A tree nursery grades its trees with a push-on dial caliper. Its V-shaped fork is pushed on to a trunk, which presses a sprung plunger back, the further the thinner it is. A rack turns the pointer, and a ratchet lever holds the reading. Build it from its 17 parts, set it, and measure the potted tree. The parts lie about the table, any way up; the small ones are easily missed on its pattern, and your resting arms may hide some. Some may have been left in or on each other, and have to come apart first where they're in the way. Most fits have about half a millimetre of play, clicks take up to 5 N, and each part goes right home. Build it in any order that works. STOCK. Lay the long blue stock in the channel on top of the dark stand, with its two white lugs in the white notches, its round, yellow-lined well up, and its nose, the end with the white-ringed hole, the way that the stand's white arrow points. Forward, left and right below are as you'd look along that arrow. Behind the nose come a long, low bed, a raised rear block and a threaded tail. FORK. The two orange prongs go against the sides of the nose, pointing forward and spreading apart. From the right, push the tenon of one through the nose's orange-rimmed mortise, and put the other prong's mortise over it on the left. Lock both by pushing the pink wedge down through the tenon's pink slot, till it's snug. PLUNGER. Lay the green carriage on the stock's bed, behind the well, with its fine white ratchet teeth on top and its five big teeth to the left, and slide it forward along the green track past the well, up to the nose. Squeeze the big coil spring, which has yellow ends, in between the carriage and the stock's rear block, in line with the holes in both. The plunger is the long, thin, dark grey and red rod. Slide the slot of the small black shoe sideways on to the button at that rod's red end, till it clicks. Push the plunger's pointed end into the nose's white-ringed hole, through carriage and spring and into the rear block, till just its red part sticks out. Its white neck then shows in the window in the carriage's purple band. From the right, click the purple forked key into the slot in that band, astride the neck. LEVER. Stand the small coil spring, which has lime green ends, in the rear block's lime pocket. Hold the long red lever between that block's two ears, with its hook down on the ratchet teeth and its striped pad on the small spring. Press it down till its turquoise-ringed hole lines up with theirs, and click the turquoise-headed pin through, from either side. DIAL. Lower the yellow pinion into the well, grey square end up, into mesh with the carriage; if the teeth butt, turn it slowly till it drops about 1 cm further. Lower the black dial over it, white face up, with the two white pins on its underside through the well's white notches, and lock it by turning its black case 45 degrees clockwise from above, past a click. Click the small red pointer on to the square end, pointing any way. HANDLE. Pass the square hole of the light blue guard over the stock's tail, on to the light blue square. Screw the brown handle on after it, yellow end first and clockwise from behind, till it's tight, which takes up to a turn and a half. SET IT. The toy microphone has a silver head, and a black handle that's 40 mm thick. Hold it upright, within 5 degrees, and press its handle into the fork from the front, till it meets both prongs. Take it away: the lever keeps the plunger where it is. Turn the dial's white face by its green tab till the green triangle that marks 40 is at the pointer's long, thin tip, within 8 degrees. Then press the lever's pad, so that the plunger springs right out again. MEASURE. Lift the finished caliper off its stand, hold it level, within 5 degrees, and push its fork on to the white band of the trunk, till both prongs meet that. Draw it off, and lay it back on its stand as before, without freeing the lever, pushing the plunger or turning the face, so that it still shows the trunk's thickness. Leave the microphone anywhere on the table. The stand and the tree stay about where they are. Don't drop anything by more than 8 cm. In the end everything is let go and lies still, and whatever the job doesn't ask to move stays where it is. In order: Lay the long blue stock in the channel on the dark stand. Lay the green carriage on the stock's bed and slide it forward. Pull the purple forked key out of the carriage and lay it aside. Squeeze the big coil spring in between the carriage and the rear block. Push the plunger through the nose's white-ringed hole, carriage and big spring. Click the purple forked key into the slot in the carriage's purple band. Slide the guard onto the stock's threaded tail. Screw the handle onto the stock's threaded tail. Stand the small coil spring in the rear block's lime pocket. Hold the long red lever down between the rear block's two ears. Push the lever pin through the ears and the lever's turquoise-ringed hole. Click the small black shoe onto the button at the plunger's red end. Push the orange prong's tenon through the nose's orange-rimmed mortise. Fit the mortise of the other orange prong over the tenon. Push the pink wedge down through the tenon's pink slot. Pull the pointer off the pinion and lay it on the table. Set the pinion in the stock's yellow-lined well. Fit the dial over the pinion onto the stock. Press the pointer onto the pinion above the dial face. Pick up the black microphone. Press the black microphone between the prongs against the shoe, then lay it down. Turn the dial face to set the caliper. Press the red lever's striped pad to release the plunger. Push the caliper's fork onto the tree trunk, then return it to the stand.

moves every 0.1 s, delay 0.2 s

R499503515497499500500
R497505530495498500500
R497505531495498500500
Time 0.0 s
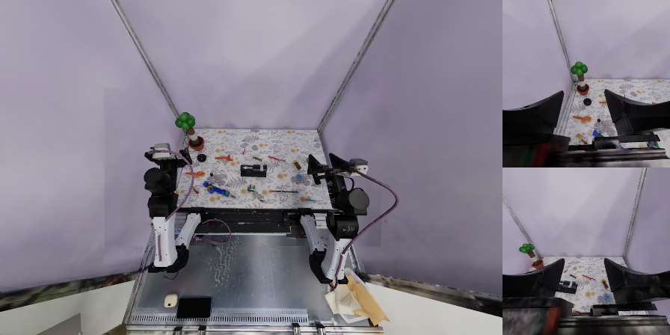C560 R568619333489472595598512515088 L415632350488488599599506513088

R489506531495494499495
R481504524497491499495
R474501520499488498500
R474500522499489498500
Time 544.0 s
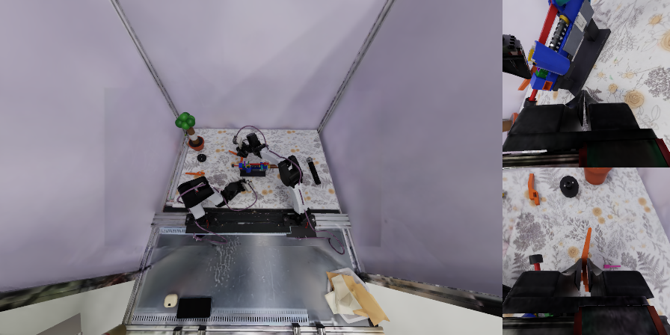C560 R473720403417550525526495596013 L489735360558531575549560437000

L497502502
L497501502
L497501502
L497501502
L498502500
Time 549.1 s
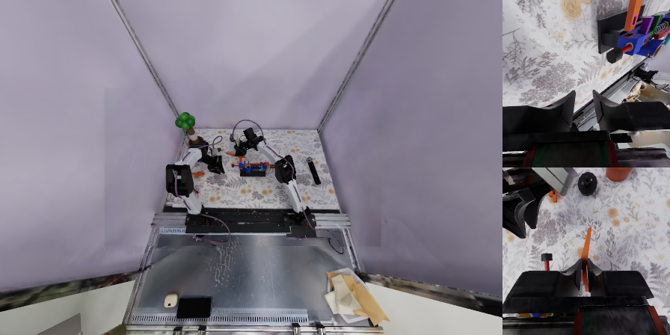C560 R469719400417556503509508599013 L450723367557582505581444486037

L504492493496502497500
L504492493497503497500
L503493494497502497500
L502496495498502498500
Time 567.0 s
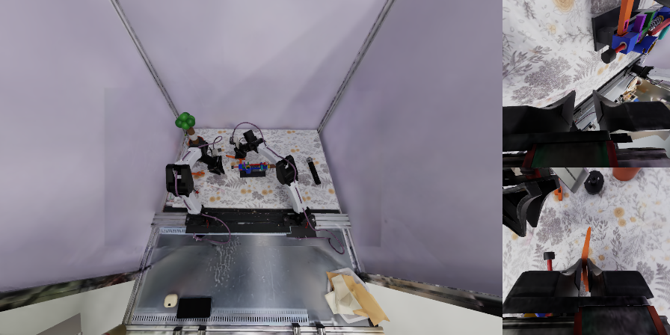C560 R469719396417556502507508599013 L451721365560580500579440487037

R501502501
R501503501
R501503501
R501503501
R501503501
R501503501
R501502501
R501503501
R501503500
R501503500
R501503499
R501503499
R501503498
R501502498
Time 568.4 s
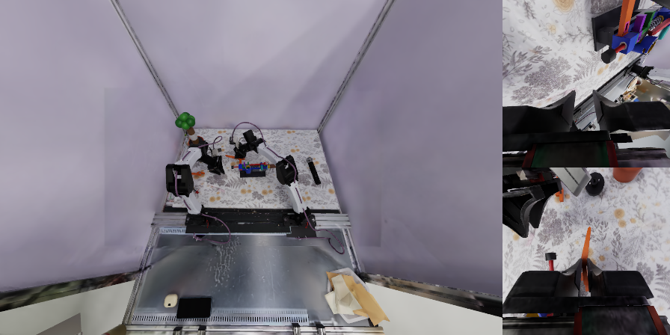C560 R469718395417555502507508599013 L451721365560580500579440487037

R501501498
R501501497
R501501497
R501501496
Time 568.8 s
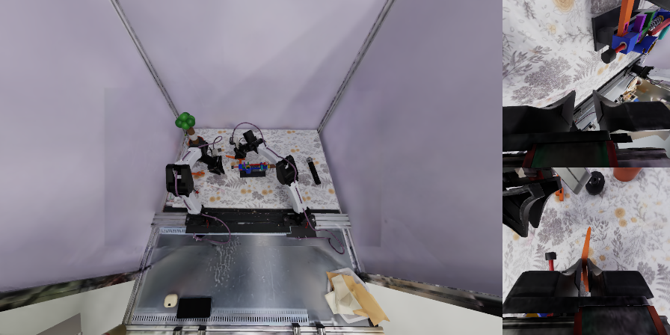C560 R469719395417555502508508599013 L451721365560580500579440487037

R501501496
R501501495
R501501495
R501501494
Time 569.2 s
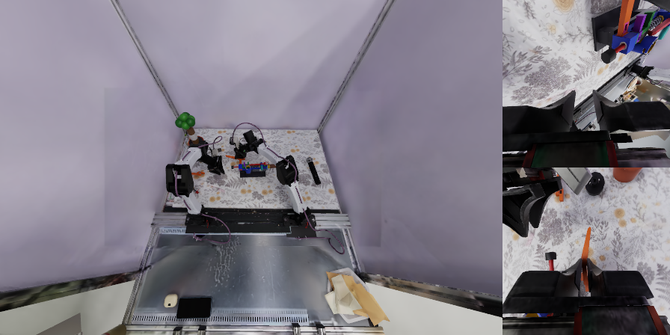C560 R469719395417555502508508599013 L451721365560580500579440487037

R501502494
R501502494
R501502494
R501502494
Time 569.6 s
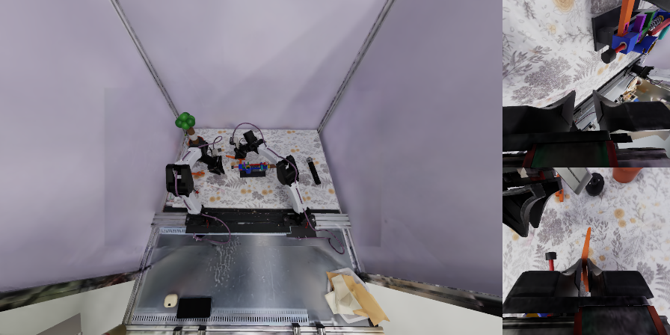C560 R469718395416555503508507599013 L451721365560580500579440487037

R501502494
R501502494
R501502494
R501502494
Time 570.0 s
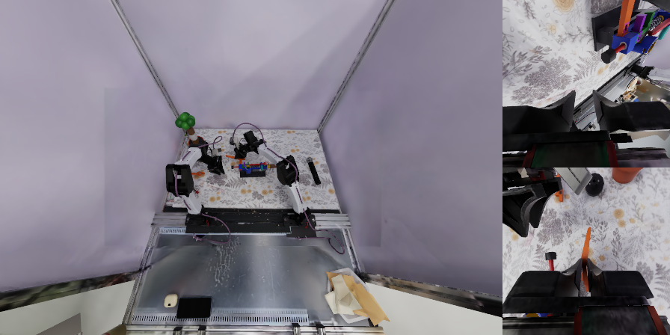C560 R469718395416555503508506599013 L451721365560580500579440487037

R501502495
R501502495
R501502495
R501502495
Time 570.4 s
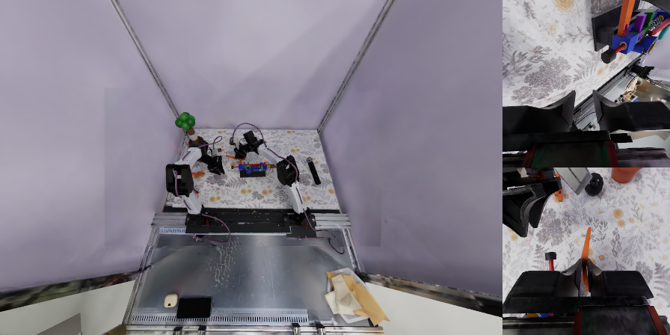C560 R469718395417555504508506599013 L451721365560580500579440487037

R500502495
R500502496
R500501496
R500501496
R500501496
R500501496
R500501497
R500501497
R500501497
R500501497
R500501497
R500501497
R499501497
R499501498
R499500499
hold
R501499501
R502499505
R503496514504502502490
R503496514504502502490
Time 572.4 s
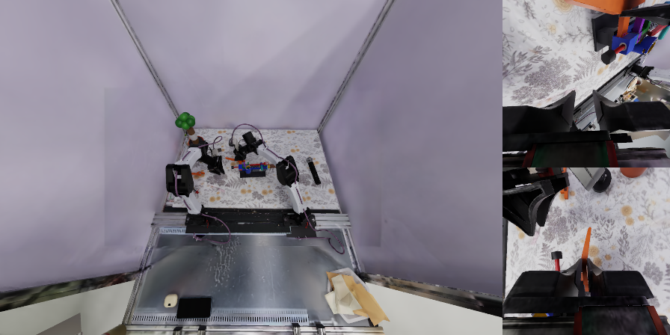C560 R469719391418557499507511599013 L451721365560580500579440487037

R503497514504502502490
R503497514504502502490
R502498513504501502490
R501498512504501502490
R500499512504501502490
R500499512504501502490
R500498512504501502490
R499498511504501502490
R500498512504501502490
R502497513504502502490
R502497513504502502490
R502497513504502502490
R502497513504502502490
R502497513504502502490
R501498511504501501490
R500498509503501501490
R500498509503501501490
R500498509503501501490
R500498508503501501490
R500498508503501501490
R500498508503501501490
R500498508503501501490
R500498507503501501490
R500498507503501501490
R499498507503501501490
R499499507503501501490
R499499506
R499499505
R499499505
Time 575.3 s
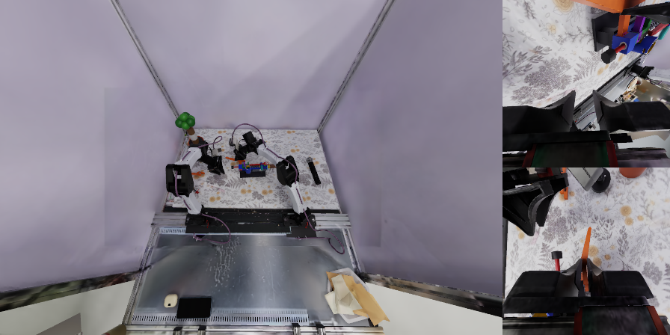C560 R469719392417556500507510599013 L451721365560580500579440487037

R499499505
R499499505
R499499505
R499499505
R499499504
R499499504
R499499504
R498499503
R498499503
R498499503
R499500502
R499501497
R498504488496497499490
R498508481493496497490
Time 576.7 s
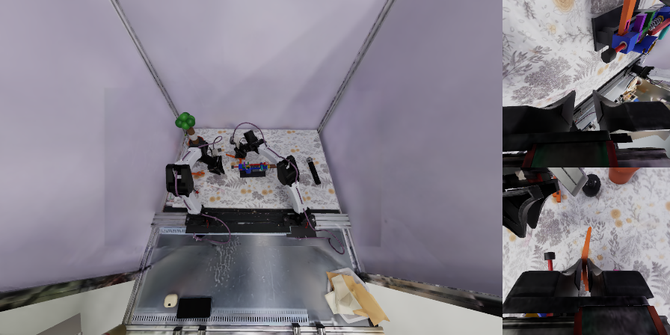C560 R470717397416554506510504599013 L451721365560580500579440487037

R500509481493497497490
R501509483493497497490
R500508484493497497490
R500507485494497497490
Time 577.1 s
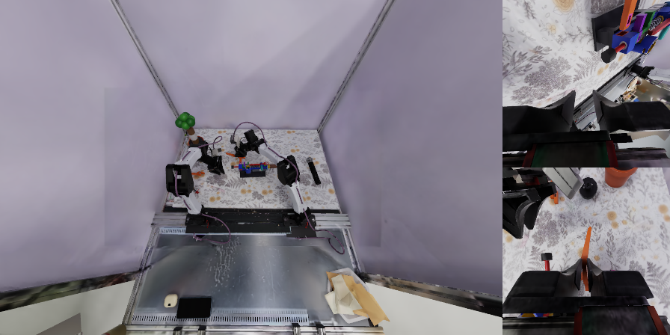C560 R470717398416554507510503599013 L451721365560580500579440487037

R500505489496498498490
R500503494497499499490
R501502496
R501502496
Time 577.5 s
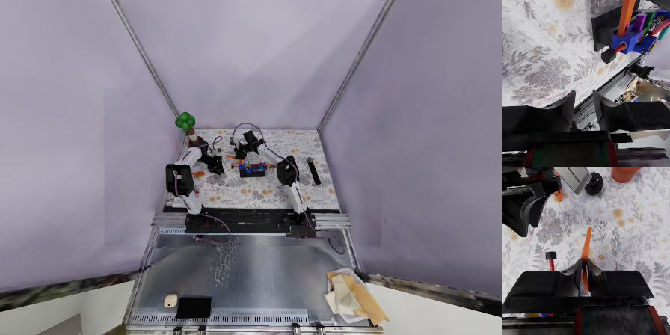C560 R470718395417555504509506599013 L451721365560580500579440487037

R501502496
R501502497
R501502497
R501502497 L503500504504498501500
